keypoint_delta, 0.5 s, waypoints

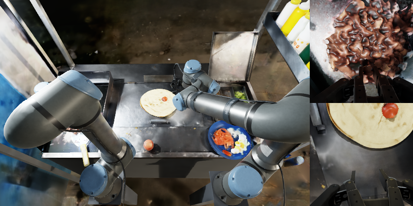R 168 870 578, 1 100 0, 11 0 99, 46. L -542 916 492, 0 100 0, 91 0 -42, 21. Camera 1181, -2 83 55, 100 2 0

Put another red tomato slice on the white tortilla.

R666520336471499515528499484 L500500500495500502505500498
